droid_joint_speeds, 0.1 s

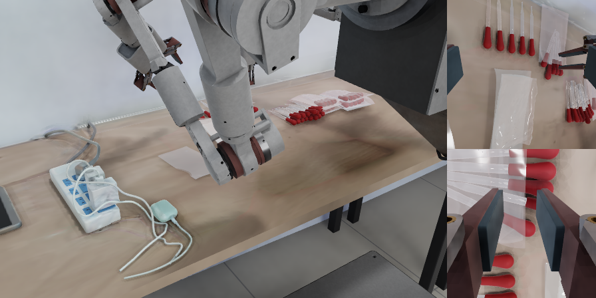R joints 159 -109 -92 -28 -4 99 109, 615 -60 48, -1 0 -100, -100 3 1, 23. L joints -107 -110 92 -121 -16 104 -23, 574 187 179, 47 -57 -67, 1 -75 66, 77. Camera -372 612 569, 74 -45 -50, -53 -85 -1

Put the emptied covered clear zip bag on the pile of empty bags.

[0.01, 0.00, 0.01, 0.05, -0.01, -0.06, 0.07, 0.72, 0.00, 0.00, 0.00, 0.00, 0.00, 0.00, 0.00, 0.00]
